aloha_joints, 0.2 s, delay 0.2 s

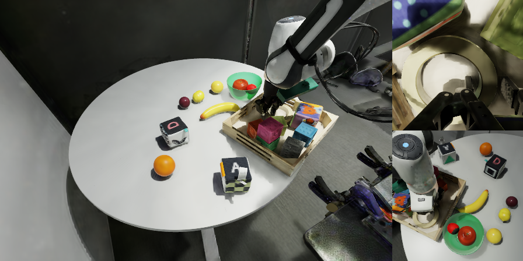R joints 10 36 -4 -119 5 155 5, 571 56 22, -1 -1 -100, 3 100 -1, 42. Camera 164 528 547, 65 -25 -72, -44 -89 -9
[0.182, 0.626, -0.073, -2.084, 0.084, 2.709, 0.091, 0.47]

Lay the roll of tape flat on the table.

[0.172, 0.624, -0.060, -2.091, 0.090, 2.719, 0.076, 0.47]
